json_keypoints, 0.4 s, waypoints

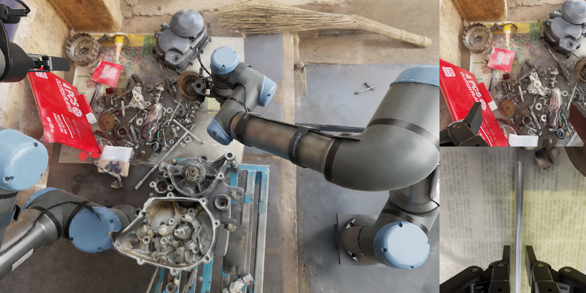R 437 72 17, -6 0 -100, 100 2 -6, 17. L 367 469 427, 48 2 -88, 1 -100 -1, 87. Camera 44 44 989, 25 4 -97, 5 -100 -3
{"right": {"points": [444.3, 71.7, 136.6, 418.0, 71.4, 18.0, 455.4, 71.9, 15.6]}, "left": {"points": [309.5, 466.7, 532.3, 367.3, 415.0, 426.2, 366.5, 522.2, 427.7]}}

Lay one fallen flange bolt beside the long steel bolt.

{"right": {"points": [444.3, 71.8, 159.1, 415.6, 71.3, 40.6, 457.7, 72.0, 38.0]}}
